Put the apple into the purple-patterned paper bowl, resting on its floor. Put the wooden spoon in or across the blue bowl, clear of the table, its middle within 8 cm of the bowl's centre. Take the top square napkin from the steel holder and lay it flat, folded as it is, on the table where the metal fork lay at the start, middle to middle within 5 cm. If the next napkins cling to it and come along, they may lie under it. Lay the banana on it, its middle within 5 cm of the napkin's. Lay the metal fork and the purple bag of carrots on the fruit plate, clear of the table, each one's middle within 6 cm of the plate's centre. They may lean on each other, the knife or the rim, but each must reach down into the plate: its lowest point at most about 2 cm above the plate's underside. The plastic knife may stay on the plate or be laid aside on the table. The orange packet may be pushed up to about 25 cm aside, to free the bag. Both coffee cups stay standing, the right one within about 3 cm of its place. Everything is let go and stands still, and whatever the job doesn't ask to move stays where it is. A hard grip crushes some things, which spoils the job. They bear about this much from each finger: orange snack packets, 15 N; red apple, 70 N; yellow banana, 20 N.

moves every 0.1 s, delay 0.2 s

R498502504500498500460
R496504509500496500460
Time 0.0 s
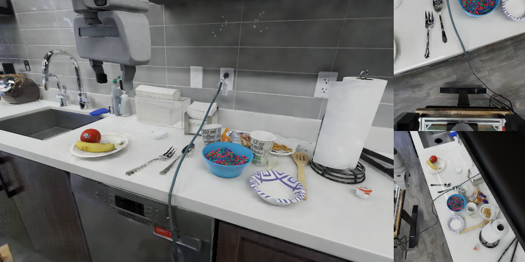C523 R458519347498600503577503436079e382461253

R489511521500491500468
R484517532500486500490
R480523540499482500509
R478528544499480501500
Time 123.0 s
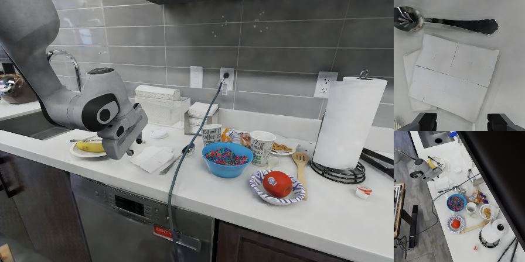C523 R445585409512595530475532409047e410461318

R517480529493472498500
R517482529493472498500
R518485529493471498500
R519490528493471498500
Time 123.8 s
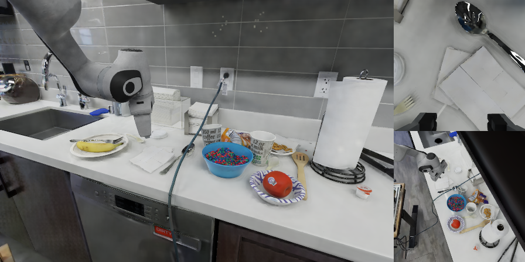C523 R452575422502598520528518406047e416463320

R519499522493471498500
R520499521493471497500
R521498520493471497500
R521498519493472497500
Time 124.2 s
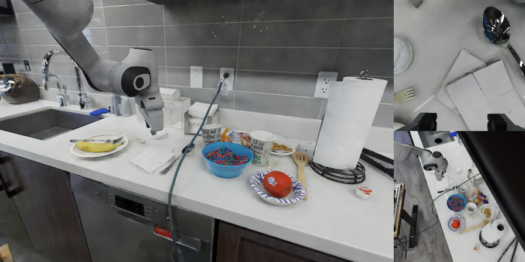C523 R455575427498599513551512415047e418466325

R520497517493475497500
R519497515494478497500
R516497511496485497500
R515497510497486497500
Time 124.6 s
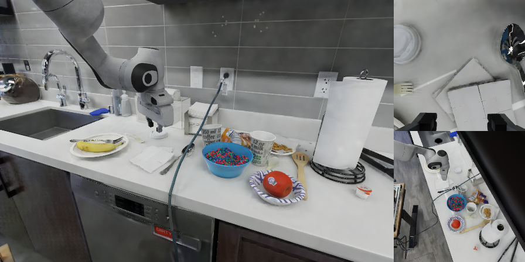C523 R457576432497600507571507429047e420470330

R515496509496485497500
R516495508496484498500
R516495508496486498500
R516495508497488498500
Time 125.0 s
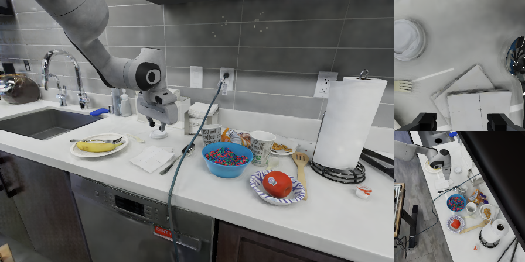C523 R458576434498600503579504439047e422472332

R515496506498491498500
R513496504498493498500
R512496502499495498500
R512495501499496498500
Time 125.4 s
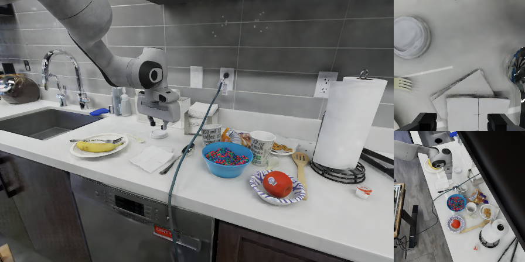C523 R459576436498600501584502445047e422474334

R512495501499496498500
R512494501499496498500
R510495501499497499500
R507497500
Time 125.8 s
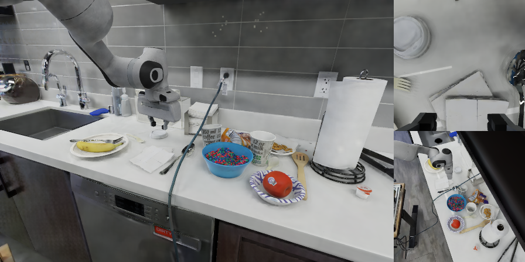C523 R460576436499600501585501447047e423474334

R503499500
hold
R498501500
R498501500
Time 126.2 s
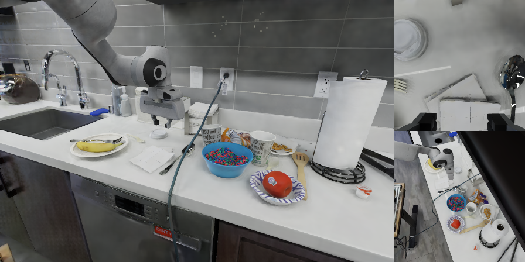C523 R463575436500600500586500448047e424474334

hold
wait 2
R502505504500500500495
R504511508500500499495
R507522517500500499495
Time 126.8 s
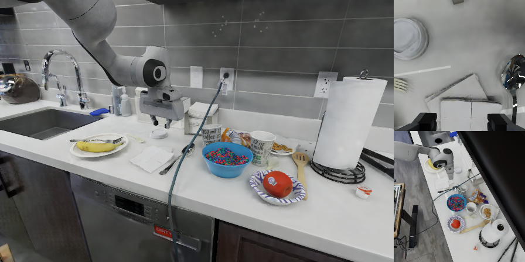C523 R463575436499600500586500449044e424475335

R511531525
R511530525
R512534528
R513536530
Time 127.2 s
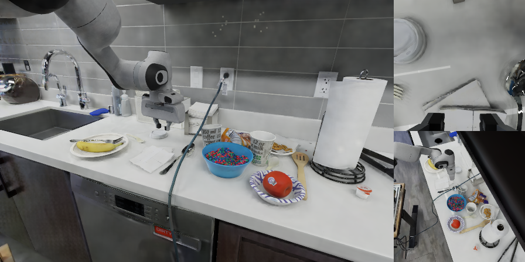C523 R464580439500600499586500449033e426479338

R512529527
R511531523
R510532519
R507530512
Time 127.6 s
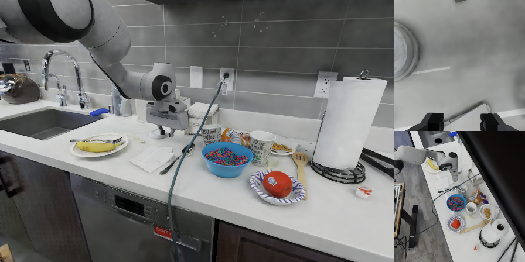C523 R466590446499600499586500449034e428488345

R505527507
R502519500
R500511494
R497503487
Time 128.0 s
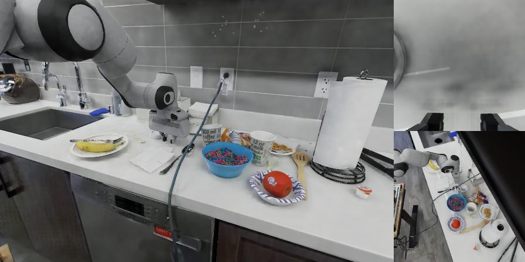C523 R467599449499600498586500449034e430495349

R495500481
R492498475
R490497469
R488497465
